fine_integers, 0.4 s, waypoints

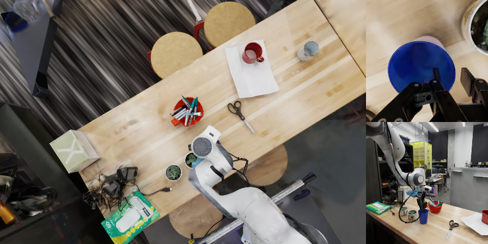R 494 -8 81, -4 -9 -100, 43 90 -10, 35. Camera 544 82 1439, 7 -5 -100, -55 -83 0
49441,-763,8057,-6875,-30404,1505,3501

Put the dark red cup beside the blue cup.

50087,-1673,15324,-6968,-30400,1565,3410
